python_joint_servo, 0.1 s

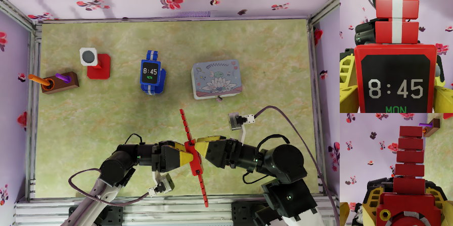R joints 21 68 53 2 -51 74, 278 -53 323, 29 95 -15, 6 -18 -98, 93. L joints -34 91 42 69 55 76, 247 -32 304, -2 -98 20, 4 -20 -98, 66. Camera 307 20 862, 9 0 -100, -2 -100 0
right.servo_j([0.374, 1.181, 0.923, 0.026, -0.882, 1.293])
right.gripper.move(0.093)
left.servo_j([-0.592, 1.588, 0.738, 1.210, 0.964, 1.327])
left.gripper.move(0.066)

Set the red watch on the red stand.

right.servo_j([0.344, 1.124, 0.854, 0.030, -0.880, 1.296])
left.servo_j([-0.592, 1.587, 0.742, 1.189, 0.958, 1.331])
left.gripper.move(0.052)
